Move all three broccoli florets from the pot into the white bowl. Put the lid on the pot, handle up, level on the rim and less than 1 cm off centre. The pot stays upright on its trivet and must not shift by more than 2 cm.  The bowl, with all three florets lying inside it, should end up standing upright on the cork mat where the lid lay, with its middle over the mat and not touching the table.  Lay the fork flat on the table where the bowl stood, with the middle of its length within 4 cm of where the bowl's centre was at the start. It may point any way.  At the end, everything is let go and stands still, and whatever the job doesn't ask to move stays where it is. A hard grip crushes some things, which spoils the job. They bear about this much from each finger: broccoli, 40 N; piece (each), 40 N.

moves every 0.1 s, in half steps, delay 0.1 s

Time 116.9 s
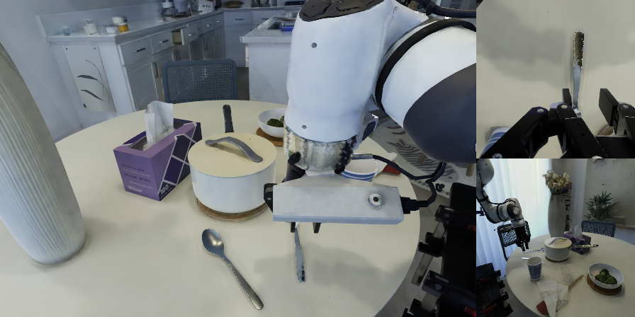C531 R524592336503598521400501509036e602443312

hold
hold
hold
hold
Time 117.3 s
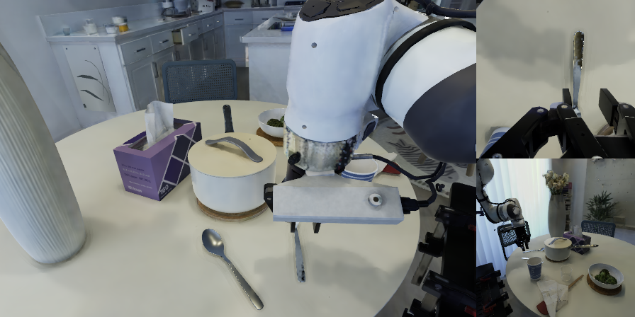C531 R524592336503598521400501509036e602443312

hold
hold
hold
hold
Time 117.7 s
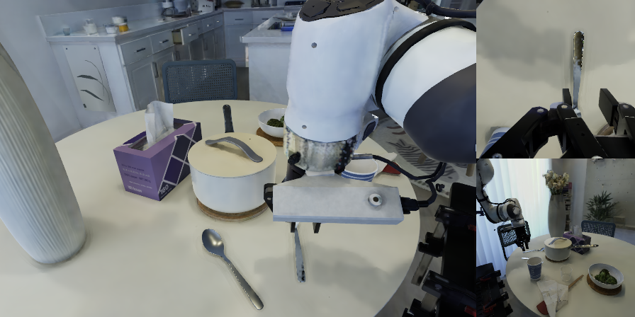C531 R524592336503598521400501510036e602443312

done
